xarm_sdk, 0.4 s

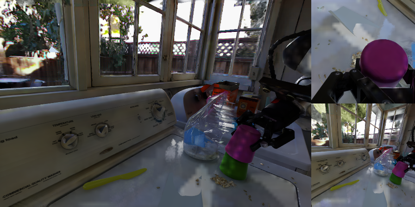R 514 232 112, 28 75 -60, 95 -28 9, 64. Camera 347 679 313, 78 -57 -26, -57 -82 7
arm.set_servo_cartesian([514.5, 232.4, 112.3, 171.9, -52.5, 79.9])
arm.set_gripper_position(615)

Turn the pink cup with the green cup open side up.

arm.set_servo_cartesian([526.1, 235.5, 64.1, 180.1, -48.0, 73.5])
arm.set_gripper_position(230)
